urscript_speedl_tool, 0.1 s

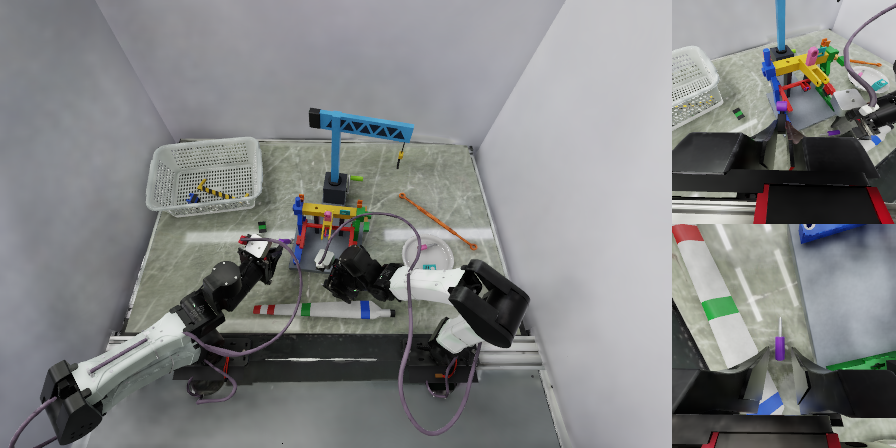R 24 933 327, -62 75 22, 36 2 93, 36. L -139 783 371, 50 19 85, 86 -1 -50, 14. Camera 952, 2 86 50, 100 -2 0

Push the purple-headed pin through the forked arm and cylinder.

speedl(in_tool([-0.004, -0.001, -0.002, 0.00, 0.00, 0.00]), a=5) # right
rq_move(147) # right
speedl(in_tool([0.000, 0.000, 0.000, 0.00, 0.00, 0.00]), a=5) # left
rq_move(255) # left
